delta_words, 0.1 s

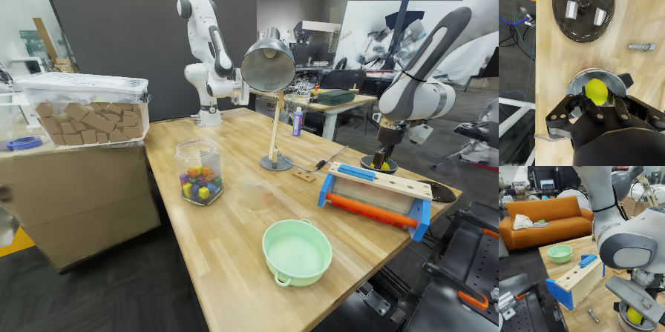R 496 399 664, 1 100 -1, -74 0 -68, 50. Camera 437, -1 49 87, 100 2 0

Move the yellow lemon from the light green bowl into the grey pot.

R left 4 down 9 away 7 tipaway 0 close 40
